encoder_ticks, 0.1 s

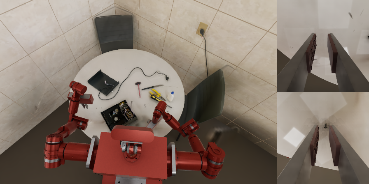R joints 146 -95 -135 -92 46 130 12, 266 -127 33, 0 0 -100, 80 -60 0, 14. L joints -121 -86 103 -110 -18 141 -22, 388 411 80, -4 -1 -100, -2 -100 1, 16. Camera -119 -17 1225, 51 2 -86, 7 -100 3
3709,972,509,998,2571,3523,2190,14,666,1073,3225,799,1840,3650,1794,16

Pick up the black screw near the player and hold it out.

3705,976,506,995,2570,3518,2188,14,666,1074,3225,799,1839,3650,1793,14
